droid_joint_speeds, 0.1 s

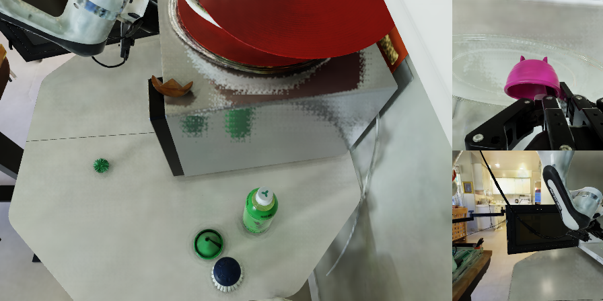R joints -14 48 27 -94 -125 163 105, 769 165 118, 75 4 -66, -13 99 -8, 8. Camera 846 -511 743, 1 45 -89, 100 -3 0

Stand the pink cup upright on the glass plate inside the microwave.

[-0.02, 0.02, 0.02, 0.01, -0.04, 0.00, 0.02, 0.96]
